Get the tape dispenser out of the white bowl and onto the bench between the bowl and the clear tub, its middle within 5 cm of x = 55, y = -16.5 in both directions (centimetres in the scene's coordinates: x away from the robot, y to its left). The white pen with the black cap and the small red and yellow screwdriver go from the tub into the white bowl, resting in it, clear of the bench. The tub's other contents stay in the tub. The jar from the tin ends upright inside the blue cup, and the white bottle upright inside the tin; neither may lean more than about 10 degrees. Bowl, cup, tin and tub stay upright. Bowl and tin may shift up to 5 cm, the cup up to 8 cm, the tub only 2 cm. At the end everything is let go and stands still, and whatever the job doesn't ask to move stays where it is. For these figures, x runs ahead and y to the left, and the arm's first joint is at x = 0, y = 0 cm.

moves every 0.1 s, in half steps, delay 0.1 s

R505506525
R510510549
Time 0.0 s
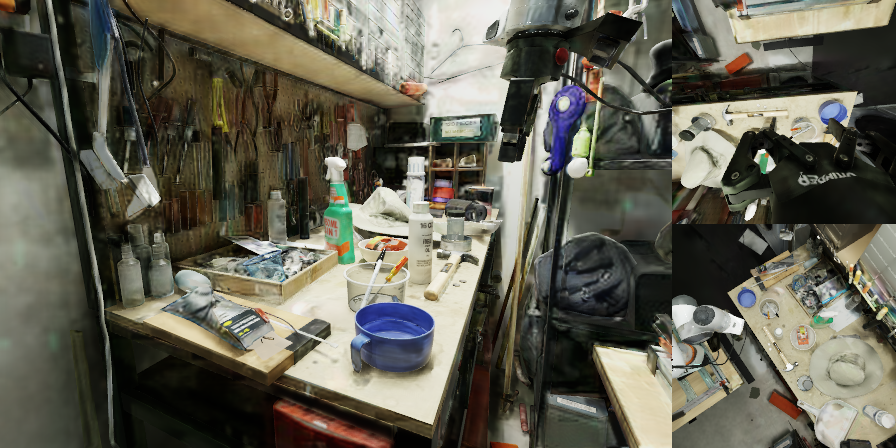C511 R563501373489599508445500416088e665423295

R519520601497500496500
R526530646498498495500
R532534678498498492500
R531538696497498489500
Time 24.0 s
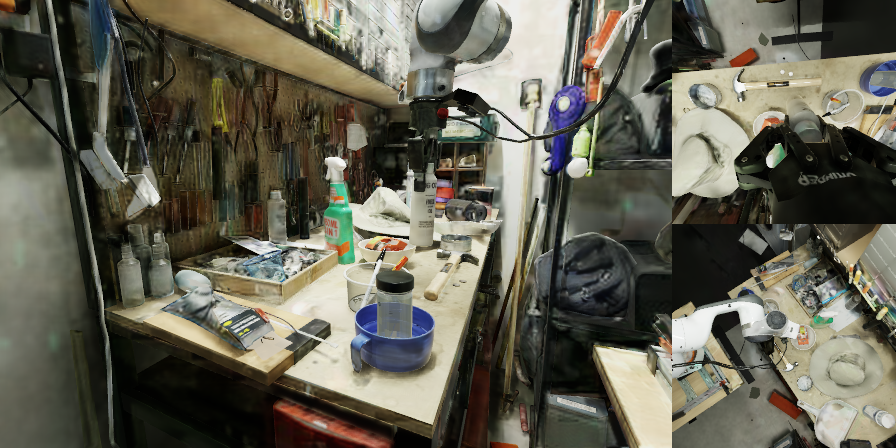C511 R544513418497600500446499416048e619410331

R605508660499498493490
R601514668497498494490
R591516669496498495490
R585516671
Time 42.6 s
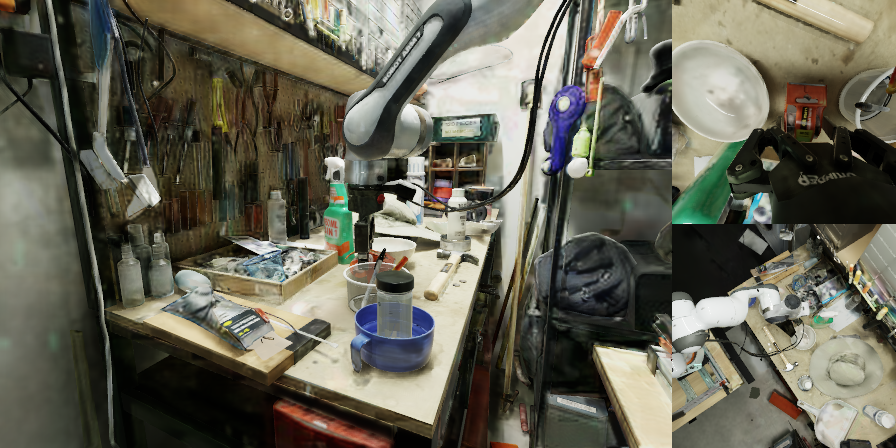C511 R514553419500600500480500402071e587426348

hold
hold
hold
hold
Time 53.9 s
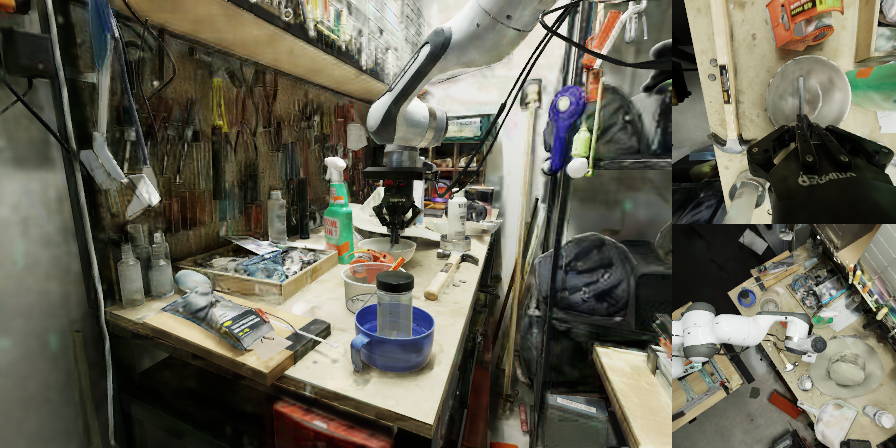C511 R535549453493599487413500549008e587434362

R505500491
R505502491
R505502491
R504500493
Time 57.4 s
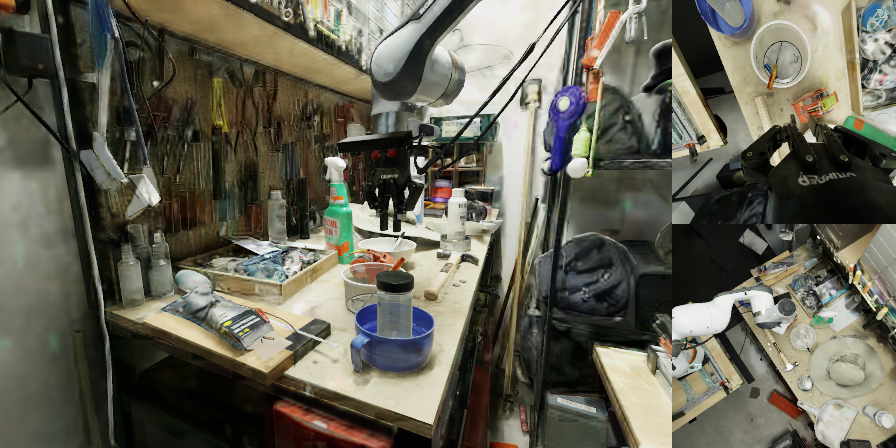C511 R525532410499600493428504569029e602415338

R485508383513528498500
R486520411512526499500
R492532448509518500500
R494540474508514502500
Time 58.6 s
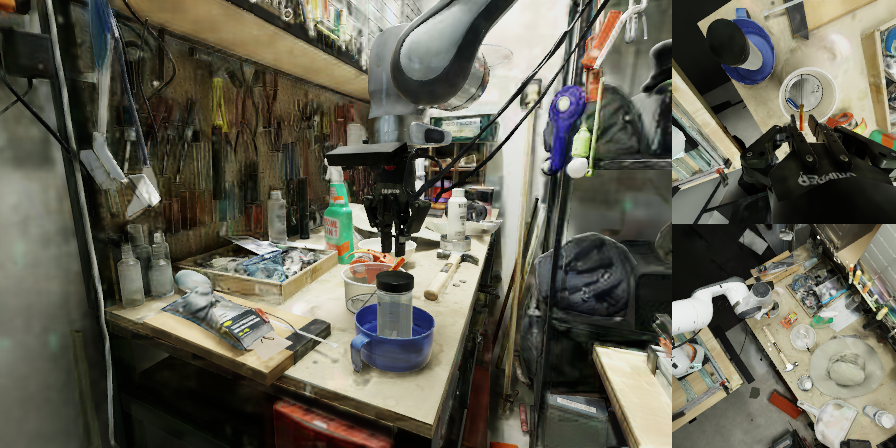C511 R523537387500600499438501579029e610411331

R494506503
R495504504
R495500504
R497498505
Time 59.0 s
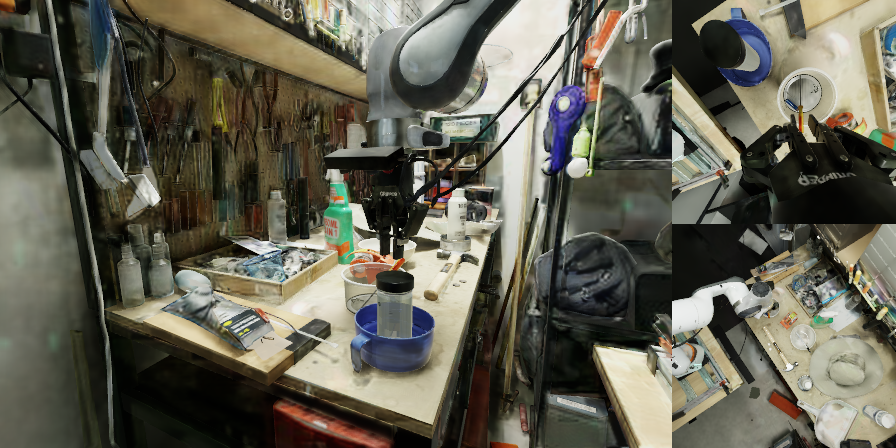C511 R522538387500600500440500580029e609412331

R497496505
R498498504
hold
hold
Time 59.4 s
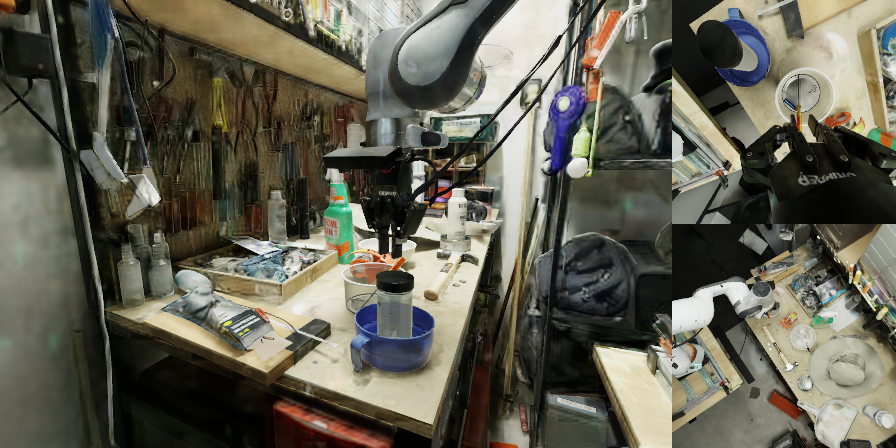C511 R522538388500600500440500580029e608412331

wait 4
R501504498
R496508498
R496512500
R493516501499502502500
R490518502
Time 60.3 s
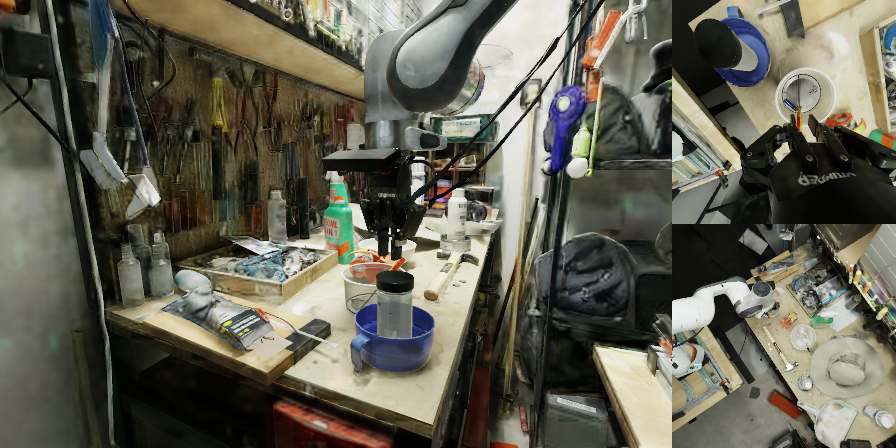C511 R522538388501600500440500580029e607412332

R488516501
R487518500
R488520498
R489516499
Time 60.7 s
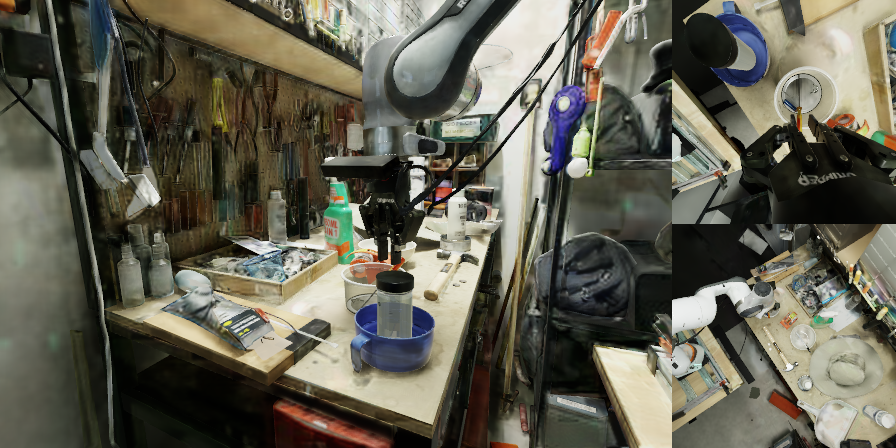C511 R522541388502600500440501580029e605413332

R490518497
R490518497
R490516497
R491518495498504504500
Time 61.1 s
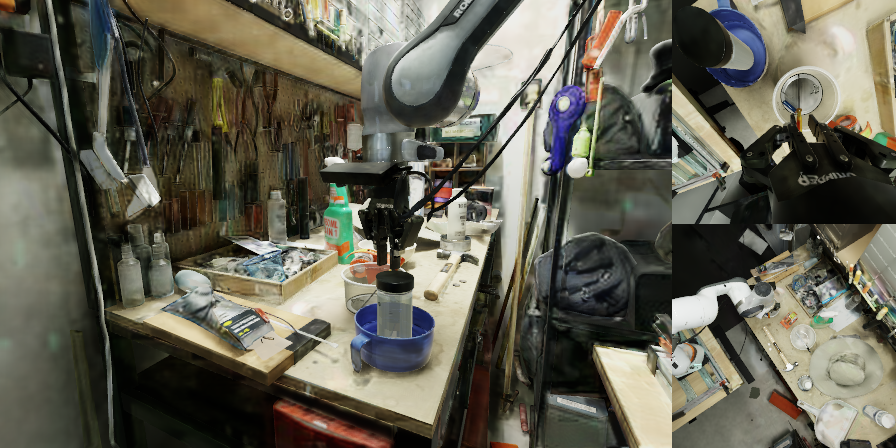C511 R521543389502600501440501580029e604413333

R491520495498504504500
R491516495497504505500
R489518494499504506500
R491520495499504506500
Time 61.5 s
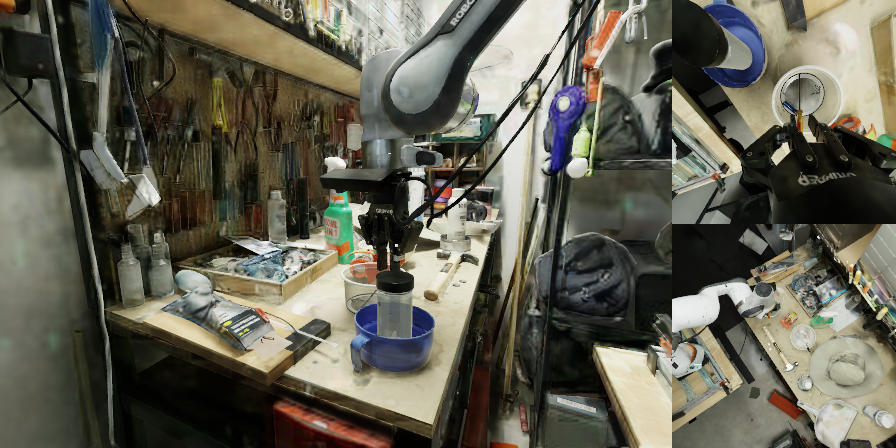C511 R521545389503600501440501580029e602414333

R492516494497502505500
R495518493497502505500
R495520493497502505500
R495518493497502505500
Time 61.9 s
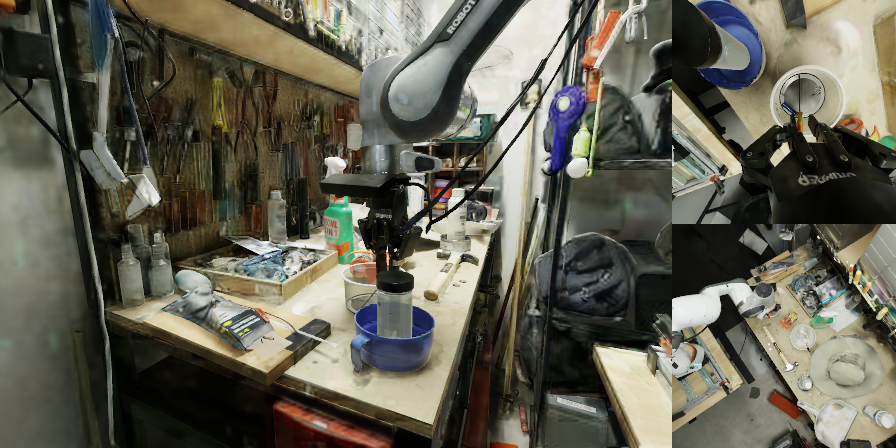C511 R521547389503600501440501580029e601414334

R498514492497502505500
R499508493499502506500
R499504493499502506500
R499504493499502506500
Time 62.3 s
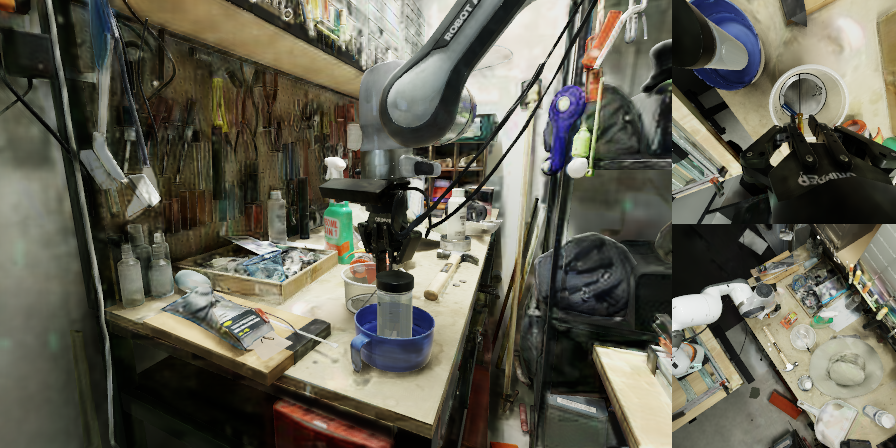C511 R521549389503600501441501580029e600415334

R500504491497502505472
R500504491497502505472
R500504491497502505475
R500502491497500505485
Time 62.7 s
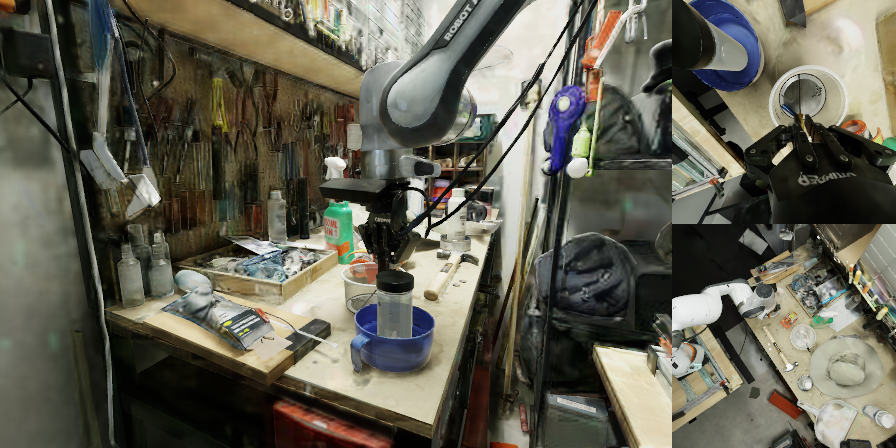C511 R521549389502600501441501581013e600415334

R501502494498500504490
R504502493499498502490
R504502493499498502490
R504502493
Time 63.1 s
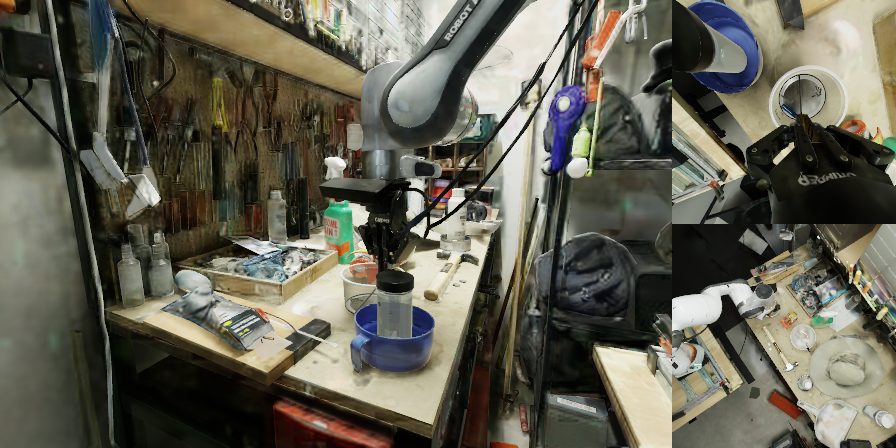C511 R521549389501600501442500581010e600415334

R504502493
R506502494
R505502496
R505502496
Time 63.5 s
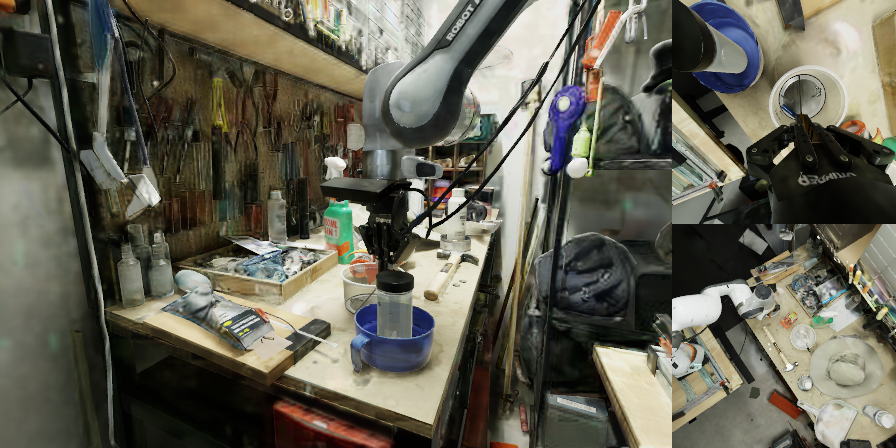C511 R521549389500600501441500581010e600415334

R505502496
R505502496
R504502497
R504502497
R503502499
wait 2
R503476499
R503452499
R503412499
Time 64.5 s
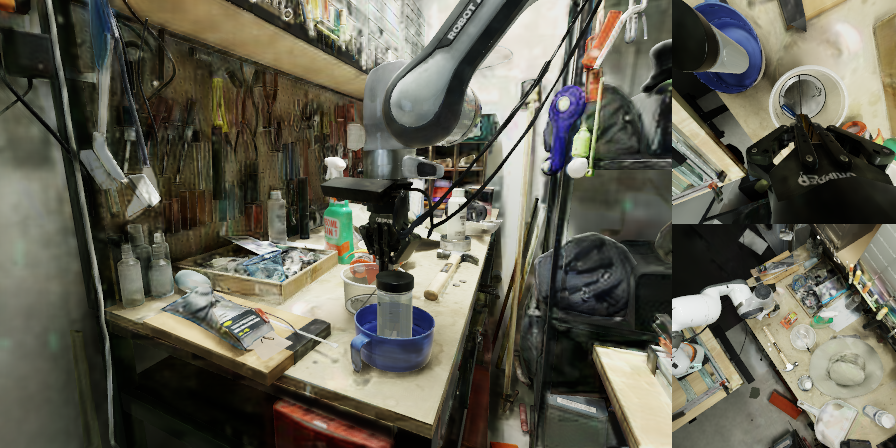C511 R521549388500600500441500581010e601414334

R501374503500498500490
R501366514499496502490
R503372524501494503490
R515406565500490504490
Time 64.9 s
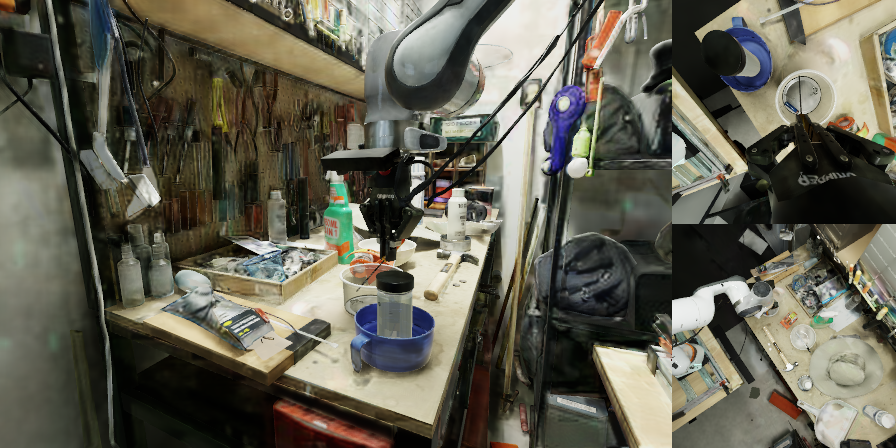C511 R521537386499600497440501580010e608412332

R525436602497488505490
R538466645494486506490
R542482672492484507490
R540494687492482507490
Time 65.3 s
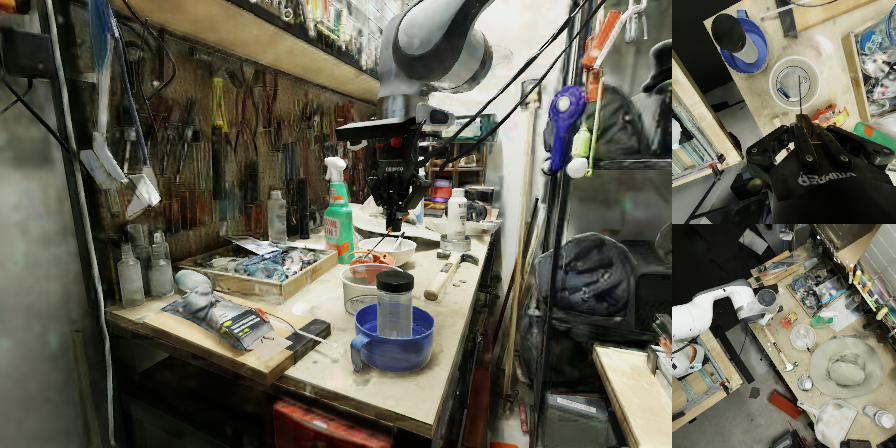C511 R524528395495600496436500577010e613411331

R535500693493482505490
R528504694491480504490
R526504693491480504490
R520512679492480502490
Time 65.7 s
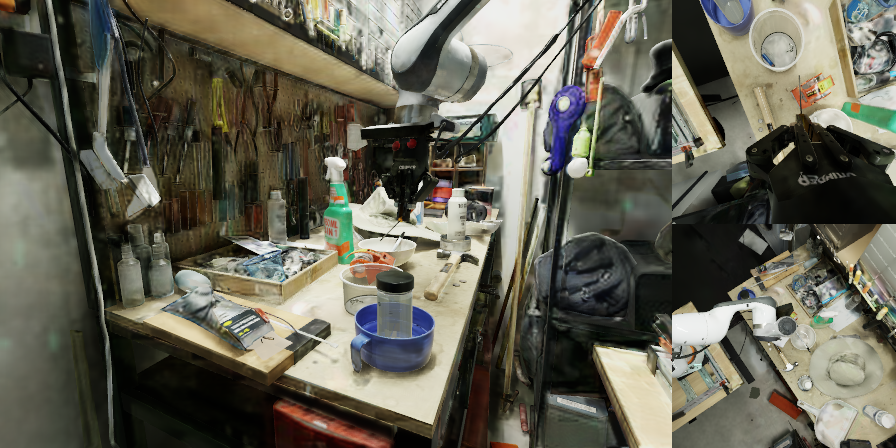C511 R534528423488599489429499570010e606415340

R516520665492482502490
R509542632496486500490
R502560606496488498490
R493576571499492497490
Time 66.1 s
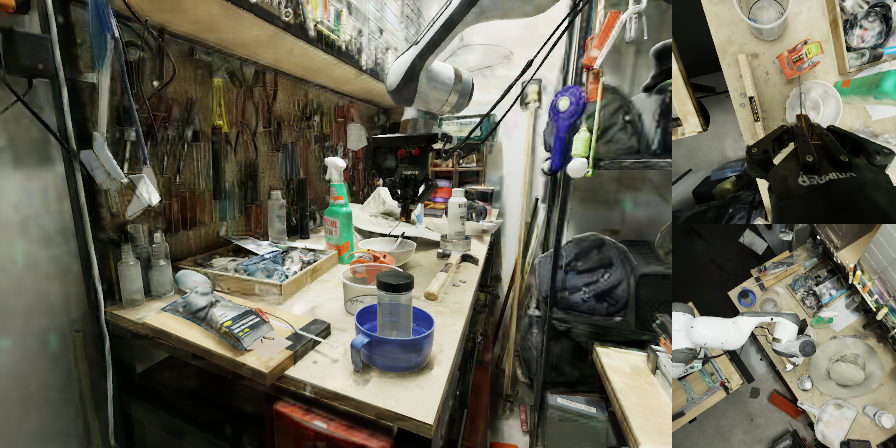C511 R539533443485598484424499565010e597422352

R488584548500494496490
R486570535
R485554533
R487526529
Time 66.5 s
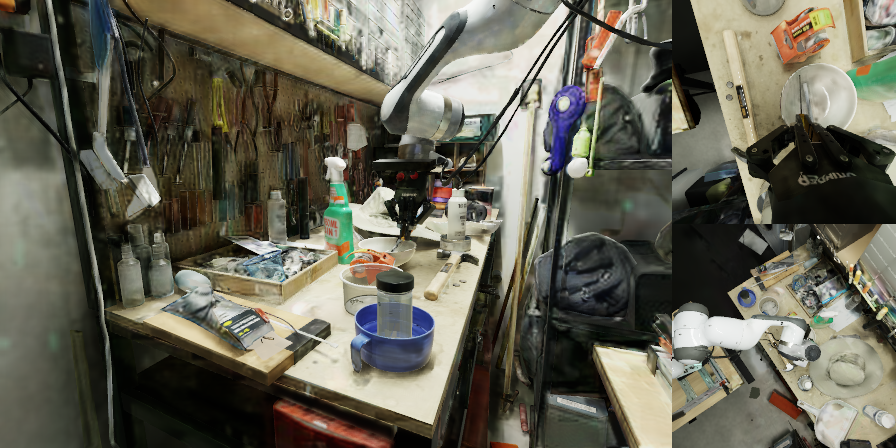C511 R540546447486597482422501563010e591429359

R489506528
R489494528
R490490527
R490490527
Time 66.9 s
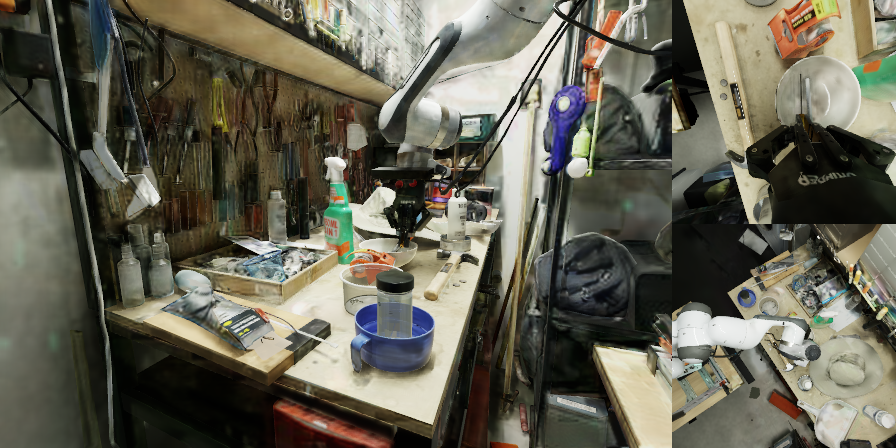C511 R539550447487597482422501563010e589431360

R492492523
R496496516
R500498509
hold
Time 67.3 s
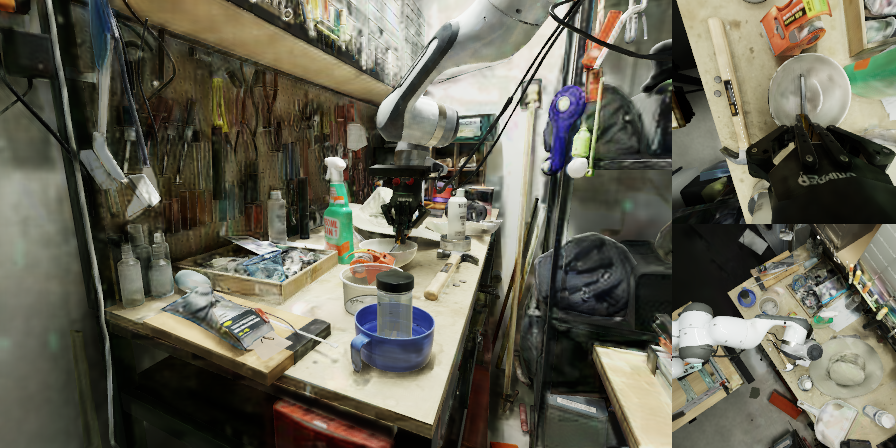C511 R538548451486598484422499563010e589432361

R504500497
R505500496
R505500496
R505498496
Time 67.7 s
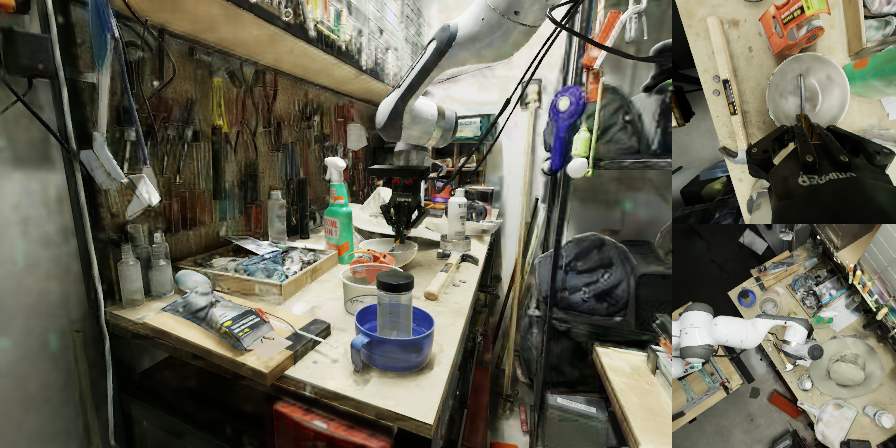C511 R538549451486598484422499562010e589432361

R504498497
R504498497
hold
hold
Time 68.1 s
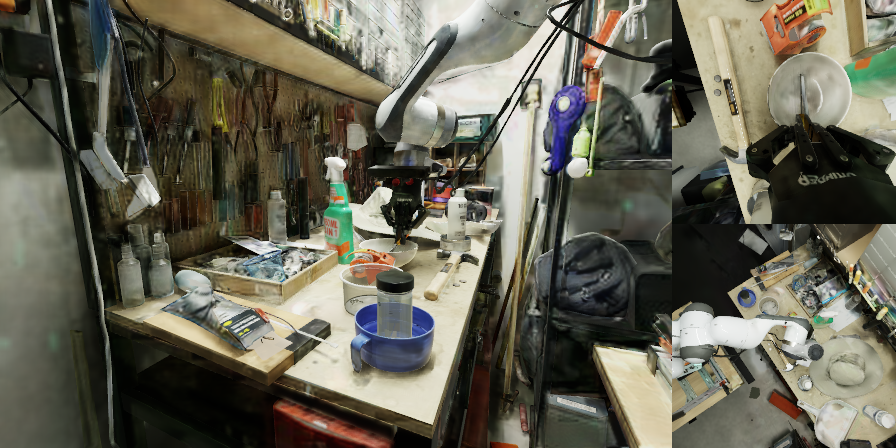C511 R538549451487598484422500562010e589432361

hold
hold
hold
hold
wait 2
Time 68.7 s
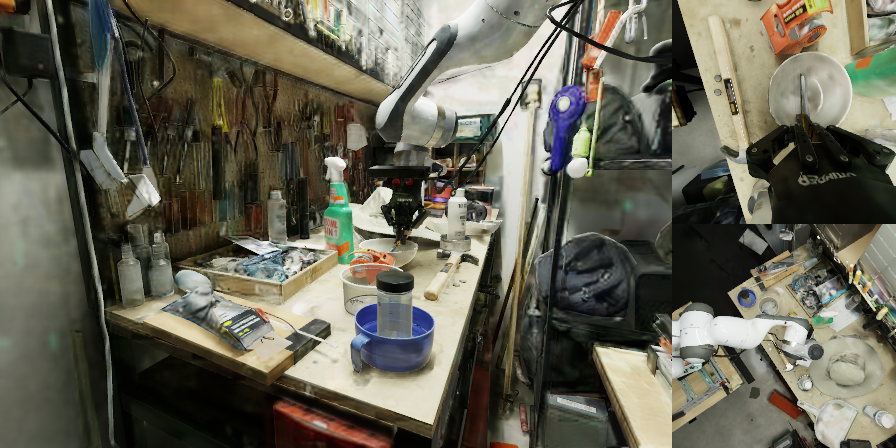C511 R538549451487598484422500562010e589432361

hold
hold
R501498498500500500514
R501498498500500500512
R501498498500500500512
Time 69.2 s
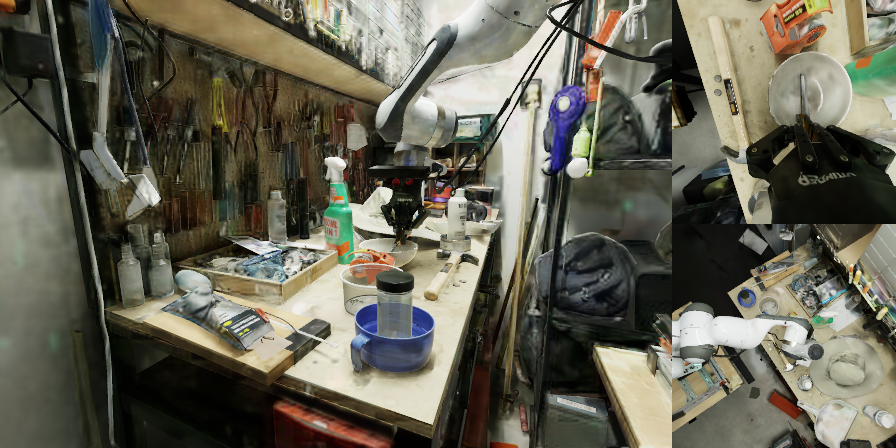C511 R538549451487598484422500563015e589432361

hold
hold
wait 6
R501472498
R501446498
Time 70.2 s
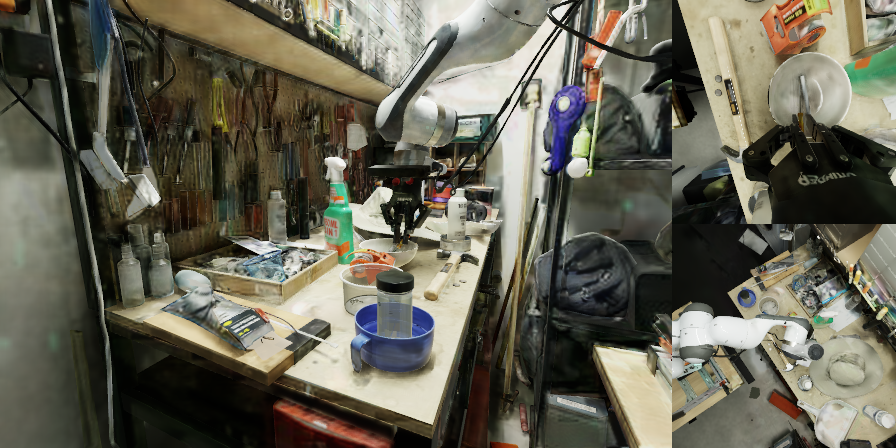C511 R538548451487598484422500563022e589431361

R498394499
R496352500
R495342502
R495350502
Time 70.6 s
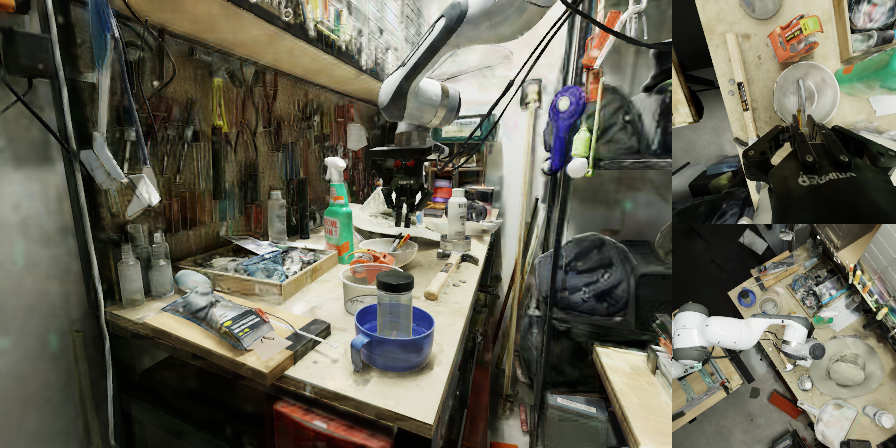C511 R539534450488598483422501563022e592428358

R494390503
R494426503
R492466507
R492490507
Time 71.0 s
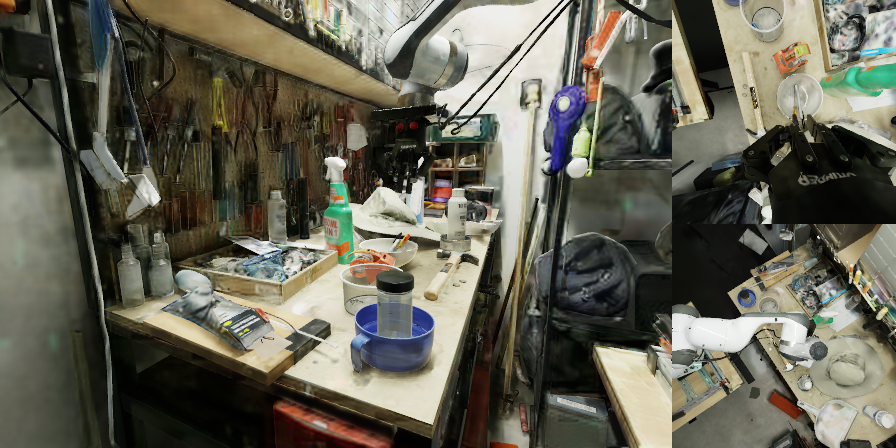C511 R539516450486598484422500563022e597423354

R491502509
R491504509
R491504509
R490504510
R490504510
R493504510
